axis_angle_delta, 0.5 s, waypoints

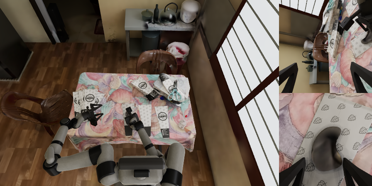R 482 75 15, 61 33 -72, 47 -88 -1, 58. L 425 266 256, 50 -84 -21, -37 1 -93, 79. Camera -117 24 1318, 54 -3 -84, -1 -100 2

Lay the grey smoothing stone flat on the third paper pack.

right position: -2.9 -2.6 6.8; rotation: 0.64 -0.51 0.57 0.5; gripper: 5.8
left position: 0.1 0.1 0.2; rotation: 0.51 0.86 -0.06 0.2; gripper: 8.0
